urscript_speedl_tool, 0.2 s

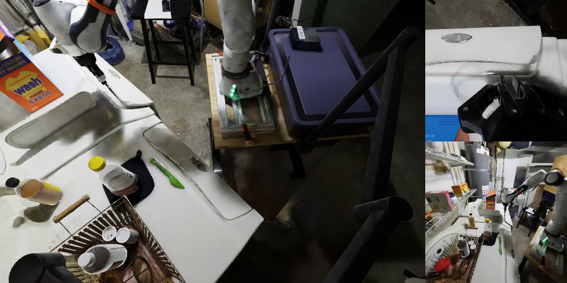R -482 684 644, 1 100 4, 71 2 -71, 20. Camera 763, 0 89 45, 100 0 0

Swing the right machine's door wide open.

speedl(in_tool([0.018, -0.032, 0.123, -0.05, 0.00, -0.01]), a=5)
rq_move(255)
